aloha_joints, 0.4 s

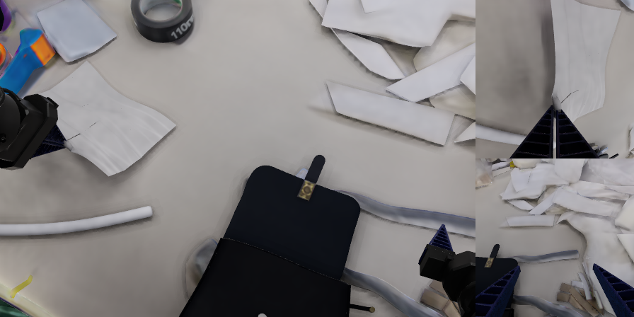R joints -10 -8 -6 -138 -15 88 -92, 432 -212 222, 78 14 -61, 17 -99 -2, 103. L joints -11 22 36 -101 34 98 36, 344 417 72, 35 -9 -93, 91 -21 36, 6. Camera 149 -8 879, 34 17 -92, 45 -89 0
[-0.189, 0.377, 0.625, -1.759, 0.587, 1.714, 0.621, 0.06, -0.172, -0.138, -0.099, -2.416, -0.264, 1.537, -1.602, 1.00]

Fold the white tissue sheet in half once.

[-0.098, 0.465, 0.620, -1.904, 0.717, 1.780, 0.515, 0.00, -0.172, -0.138, -0.099, -2.416, -0.264, 1.537, -1.602, 1.00]
